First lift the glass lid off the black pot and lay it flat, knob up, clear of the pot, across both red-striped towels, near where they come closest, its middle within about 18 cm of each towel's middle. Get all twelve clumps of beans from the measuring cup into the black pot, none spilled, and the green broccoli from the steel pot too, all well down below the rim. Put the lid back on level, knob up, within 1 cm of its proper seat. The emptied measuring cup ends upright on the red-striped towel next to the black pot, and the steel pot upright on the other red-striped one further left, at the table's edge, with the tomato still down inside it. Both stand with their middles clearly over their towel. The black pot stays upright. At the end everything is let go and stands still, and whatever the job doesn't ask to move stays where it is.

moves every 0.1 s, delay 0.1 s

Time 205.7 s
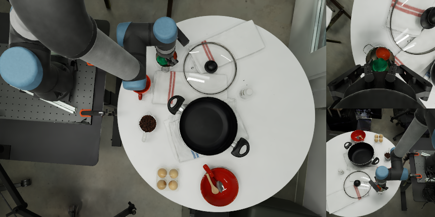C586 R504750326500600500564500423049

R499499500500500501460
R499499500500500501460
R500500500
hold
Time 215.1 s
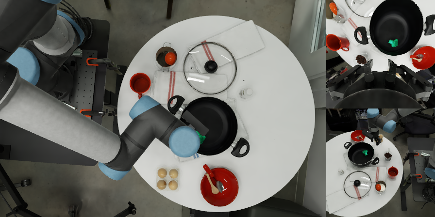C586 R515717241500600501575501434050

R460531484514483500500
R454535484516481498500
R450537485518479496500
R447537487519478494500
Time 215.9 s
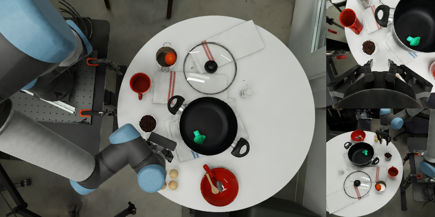C586 R494732234501596526592510462050

R464521499514486487500
R471517501511489488500
R479512501508492491500
R487508502505495494500
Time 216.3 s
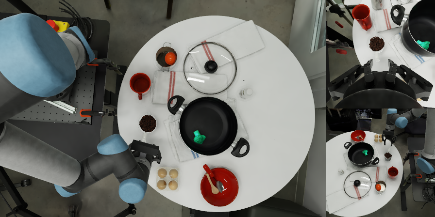C586 R485737233506593537596504474050

R493505502503497496500
R497503502502499498500
R499503502
R500502501
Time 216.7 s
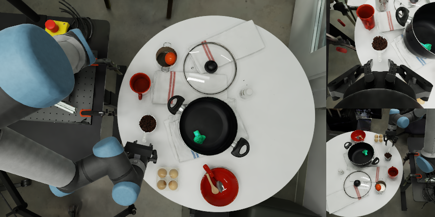C586 R482739233509591541598500478050

R500502501
hold
hold
hold
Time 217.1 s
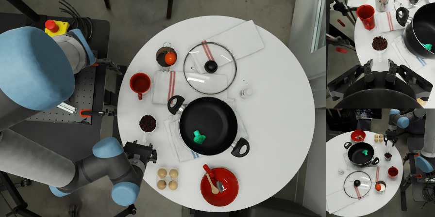C586 R482739233509591541598500478050

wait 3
R501511505
R502533516500498500500
R503544522
R502539520
R502528515
R501516509
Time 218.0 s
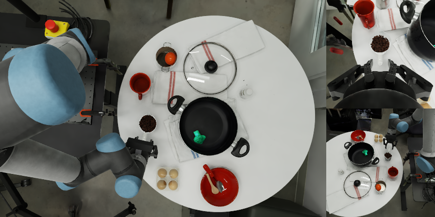C586 R482747237509590542598500479050

R501508504
R501504502
R501502501
hold
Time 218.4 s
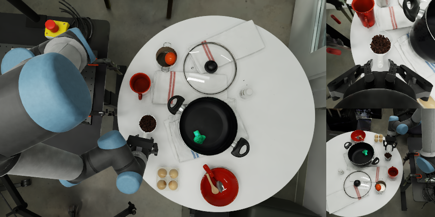C586 R482750239508590542598500480050

hold
hold
hold
R500499500500500500460
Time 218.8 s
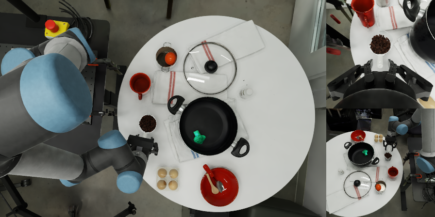C586 R483751239508591542598500480050

R499499499500500500460
R499499500500500500460
hold
R500499499500500500460
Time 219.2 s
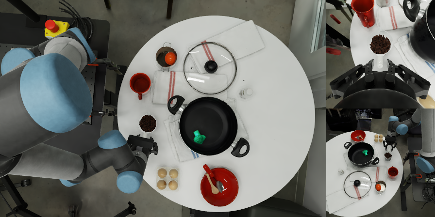C586 R483751239508590542598500480036

R500499499500500500471
R500499499500500500485
R500499499500500500488
R500500499499500500488
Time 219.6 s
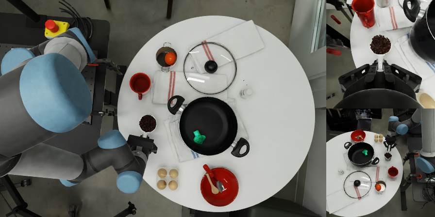C586 R483750239508590542598500480012

R500500499499500500488
hold
hold
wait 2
R500485500
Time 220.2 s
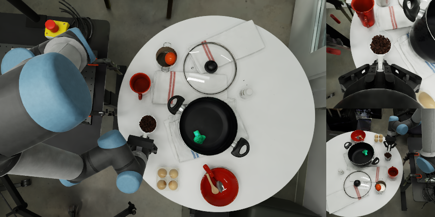C586 R483750239509591541598500480012

R501469500
R508448500499501501490
R515432500497503501490
R529425498494506503490
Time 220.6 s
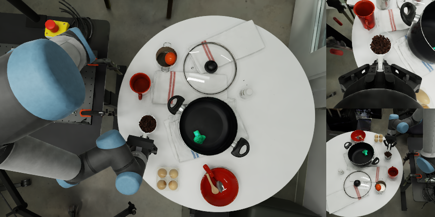C586 R483746239508591541598500479012

R541422497491509504490
R554426496489512505490
R545445497491510504490
R551448497489511504490
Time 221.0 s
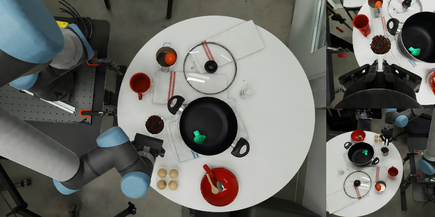C586 R492727238508594534596502473012

R556450496488512505490
R563447495486514506490
R569443495485515506490
R555455496488512505490
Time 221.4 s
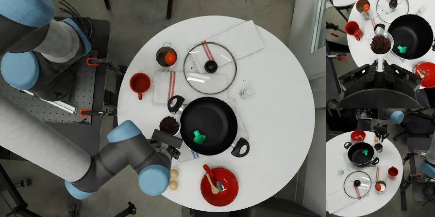C586 R502716237507596526594503465012

R557453496488513505490
R558452496488513505490
R564448495487514506490
R562450496487514506490
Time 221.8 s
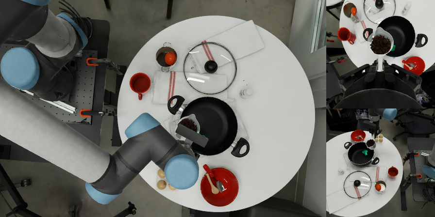C586 R519703236505599513588502453012

R559453496488513506490
R543466498491509504490
R528479499494506503490
R516489500497503502490
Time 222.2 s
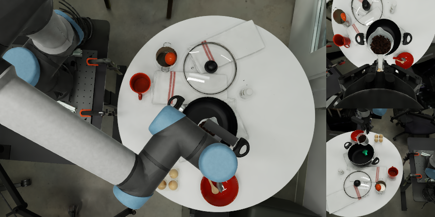C586 R532692235501600502583500444012

R508496500
R504499500
R502501500
hold
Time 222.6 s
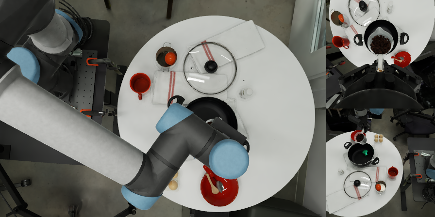C586 R535689235500600500581500442012

hold
hold
hold
hold
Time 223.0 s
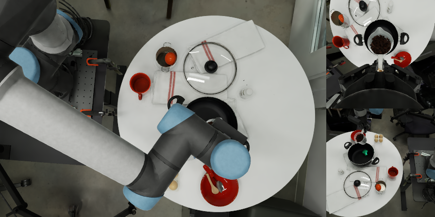C586 R535690235499600500581501442012

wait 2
R501503501494500504490
R502507503488500508490
R504511505482500512490
R505514506478500515490
R506515507475500517490
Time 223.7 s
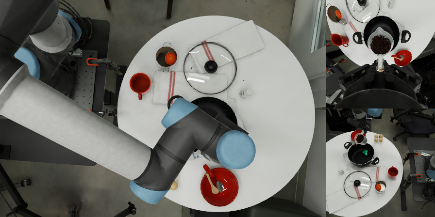C586 R535691235494600493581501442012

R507515507474500518490
R507515507473500518490
R507515508473500519490
R507515508473500519490
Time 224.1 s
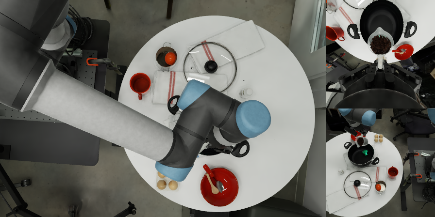C586 R537695237479594472581501442012

R507515508473500519490
R507515508473500519490
R507515508472500519490
R508515508472499519490
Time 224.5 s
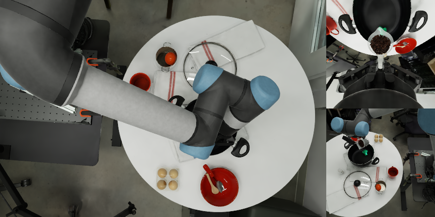C586 R538699239465581453581501441012

R508515509472499519490
R508514509473499518490
R509513510474499518490
R509512510475499517490
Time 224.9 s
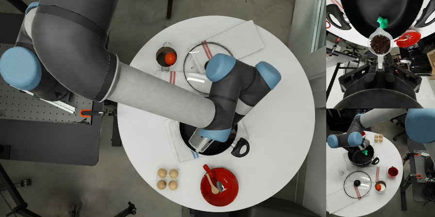C586 R539703241453561436581501441012

R510511511476499516490
R510510512477499516490
R510509512478499515490
R510508512479499515490
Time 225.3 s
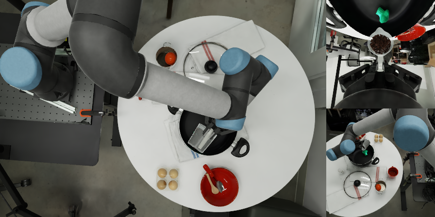C586 R541706243446540426581500441012

R511508512479499515490
R511508512479499515490
R511508513479499515490
R510508513479499515490
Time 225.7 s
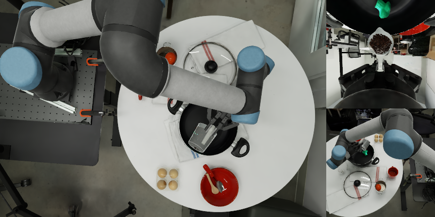C586 R543708246442520421581500441012

R510508513479499515490
R508506510484499511490
R506504506489499507490
R503502504494499504490
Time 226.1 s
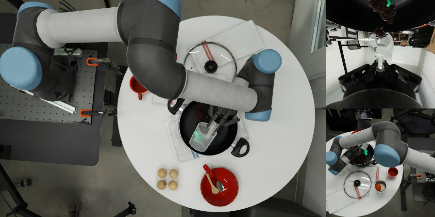C586 R545710249441499419581500441012

R502502502497500502490
R501500501505500497490
R500499501511500492490
R500498501518500487490
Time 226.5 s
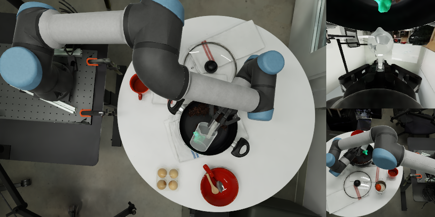C586 R546710249442496419581500442012

R500495501523500483490
R495491504526500481490
R490487506527500480490
R481481510528499479490
